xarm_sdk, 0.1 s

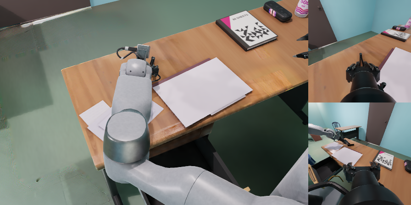R 303 -456 195, 76 29 -58, 37 -93 3, 88. L 711 -150 19, 43 -64 -64, -83 -56 0, 22. Camera 104 418 846, 44 -43 -79, -69 -72 0
right.set_servo_cartesian([303.4, -456.2, 195.4, 177.2, -54.5, 24.0])
right.set_gripper_position(850)
left.set_servo_cartesian([710.7, -149.7, 19.4, -179.9, -50.1, -56.1])
left.set_gripper_position(212)

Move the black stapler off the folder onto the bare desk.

left.set_servo_cartesian([708.6, -151.7, 17.6, -180.2, -50.0, -56.1])
left.set_gripper_position(79)
